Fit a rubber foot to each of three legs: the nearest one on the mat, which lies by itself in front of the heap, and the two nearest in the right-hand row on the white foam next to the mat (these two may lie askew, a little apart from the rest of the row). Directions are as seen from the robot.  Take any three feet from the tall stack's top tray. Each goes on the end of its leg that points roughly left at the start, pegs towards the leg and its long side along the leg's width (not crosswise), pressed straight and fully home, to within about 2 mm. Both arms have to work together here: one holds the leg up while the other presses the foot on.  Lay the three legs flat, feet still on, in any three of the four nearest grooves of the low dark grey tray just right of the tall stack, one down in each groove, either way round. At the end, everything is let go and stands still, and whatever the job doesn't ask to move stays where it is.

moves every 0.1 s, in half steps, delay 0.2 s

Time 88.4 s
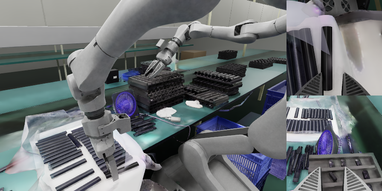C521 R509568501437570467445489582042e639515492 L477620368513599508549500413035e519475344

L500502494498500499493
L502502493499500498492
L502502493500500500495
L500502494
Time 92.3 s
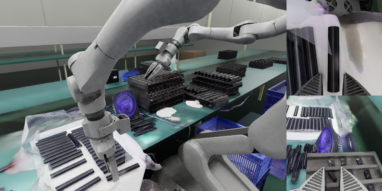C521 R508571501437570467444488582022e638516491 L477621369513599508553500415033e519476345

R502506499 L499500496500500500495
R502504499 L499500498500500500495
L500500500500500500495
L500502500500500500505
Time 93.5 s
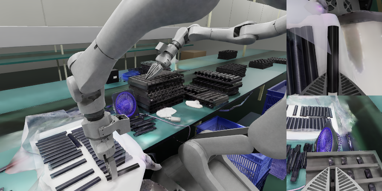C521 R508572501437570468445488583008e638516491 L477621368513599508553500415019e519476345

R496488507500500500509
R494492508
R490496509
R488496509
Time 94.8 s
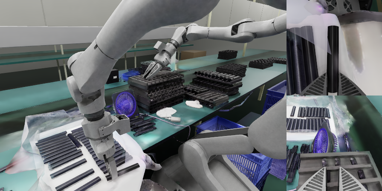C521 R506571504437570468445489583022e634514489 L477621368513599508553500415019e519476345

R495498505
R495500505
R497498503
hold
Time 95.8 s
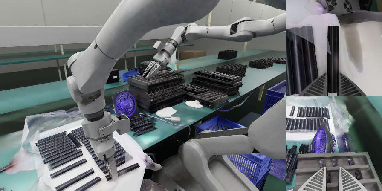C521 R505570505437570468445488583022e632513489 L477621368513599508553500415019e519476345

R508506492
R505508497
R502510499
R502508499
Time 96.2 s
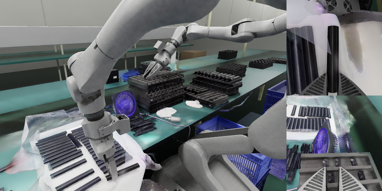C521 R506570504437571468444488582022e635514490 L477621368513599508553500415019e519476345

R499508498
R499506498
R499504498
R499504498
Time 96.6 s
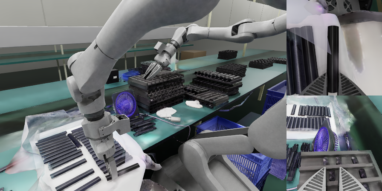C521 R506572504437571468445488582022e635514490 L477621368513599508553500415019e519476345

R499504498
R499504498
hold
hold
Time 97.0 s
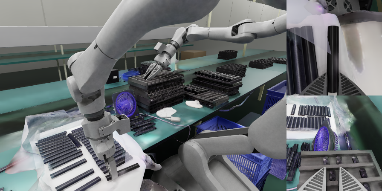C521 R506572504437571468445488582022e635515489 L477621368513599508553500415019e519476345

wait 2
R500502500500498500486
R500500500500498500486
R500500500500500500494
hold
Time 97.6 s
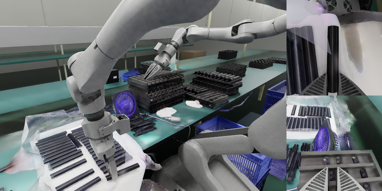C521 R506572504437570467445488582014e635515489 L477621368513599508553500415019e519476345

hold
hold
hold
hold
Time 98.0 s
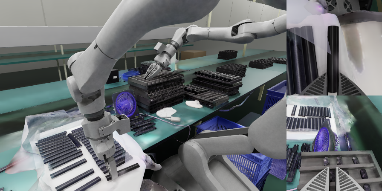C521 R506572504437570467444488582010e635515489 L477621368513599508553500415019e519476345

R501486502
R500470500
R505454503501504502500
R508448506501508504500
R524470514500520508500
R536494517499528511500
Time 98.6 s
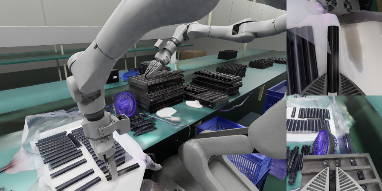C521 R507567504436570469446488583010e638515491 L477621368513599508553500415019e519476345

R557516520499536511500
R562516523499540513500
R571522518500544515500
R573526518498546515500
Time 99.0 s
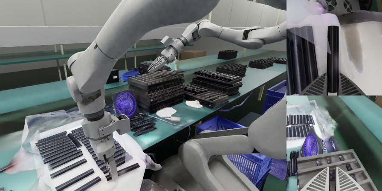C521 R512561509424563485467483593010e653525493 L477621368513599508553500415019e519476345

R575532511497546513500
R571530510498546515500
R567526503496544516500
R565524503494544516500
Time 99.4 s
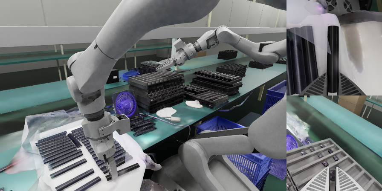C521 R526562518416553514503480598010e670542483 L477621368513599508553500415019e519476345

R564520506494546518500
R565516512497546519500e526558363
R563510512497546519500
R562506515497548519500
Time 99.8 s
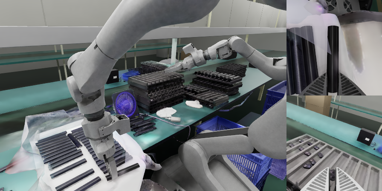C521 R539564523420542542538483591010e677556461 L477621368513599508553500415019e519476345

R558502518497546521500
R553504513497542521500
R540506510498532515500
R524506506498520509500
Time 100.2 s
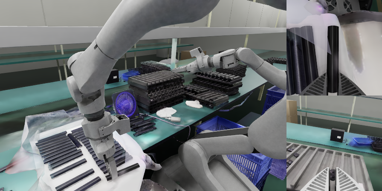C521 R550564527431534564564489576010e680561439 L477621368513599508553500415019e519476345

R512500505499510504500
R504500501
hold
hold
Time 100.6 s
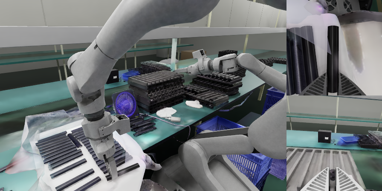C521 R556565529440530574576494564010e679562429 L477621368513599508553500415019e519476345

hold
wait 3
R500508500
R498518499
R498520499
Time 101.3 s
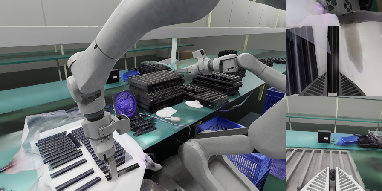C521 R556565529440529574577495564010e679562429 L477621368513599508553500415019e519476345

R500514500
R500508500
R500506500
R498504501
